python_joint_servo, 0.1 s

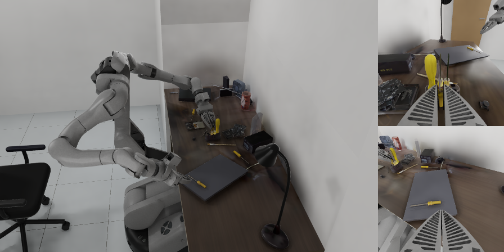R joints -150 -24 66 -141 32 -38 55, 287 -401 141, 66 35 -67, 47 -88 0, 0. L joints 61 58 40 -78 -40 -7 -64, 508 122 69, 18 -89 -42, -98 -20 0, 12. Camera 122 -1543 1239, 12 82 -56, 99 -14 0
right.servo_j([-2.618, -0.414, 1.150, -2.463, 0.557, -0.661, 0.952])
right.gripper.move(0.000)
left.servo_j([1.070, 1.013, 0.696, -1.370, -0.692, -0.120, -1.112])
left.gripper.move(0.012)

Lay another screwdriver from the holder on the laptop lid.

left.servo_j([1.042, 1.075, 0.745, -1.406, -0.748, -0.124, -1.097])
left.gripper.move(0.000)
